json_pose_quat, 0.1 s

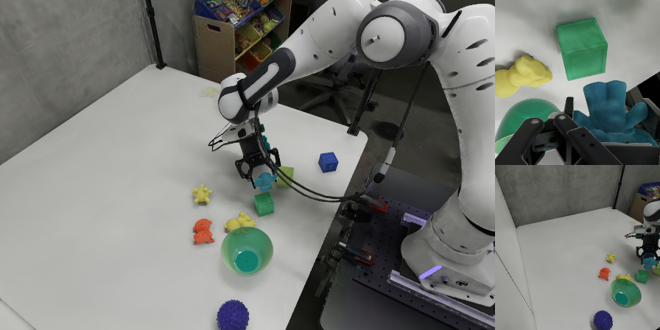R 494 -34 125, -53 32 -79, -73 -64 23, 68. Camera 257 523 892, 32 -58 -75, -88 -47 0
{"arm": {"position": [0.494, -0.034, 0.125], "rotation": [0.028, -0.845, 0.424, 0.325], "gripper": 0.068}}

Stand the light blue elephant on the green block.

{"arm": {"position": [0.491, -0.024, 0.126], "rotation": [0.102, -0.834, 0.349, 0.416], "gripper": 0.027}}
